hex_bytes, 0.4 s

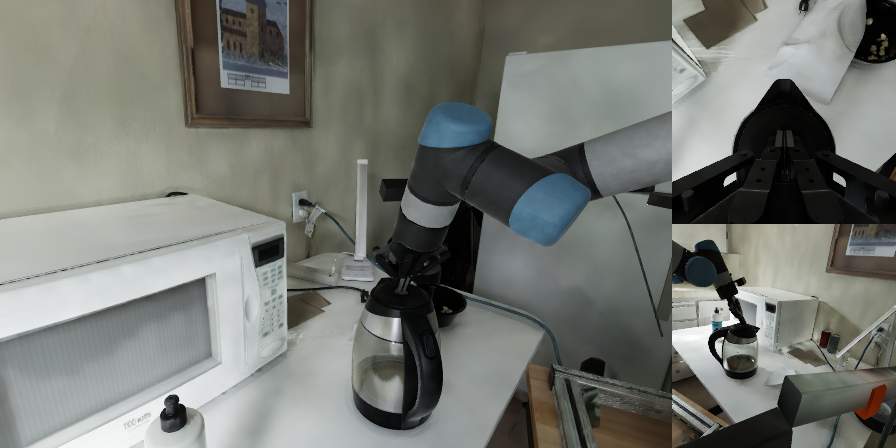R 118 256 564, -8 89 44, 98 -1 20, 1. Camera 503, 1 27 96, 100 -2 0

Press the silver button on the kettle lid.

71A8045FE80880F804846
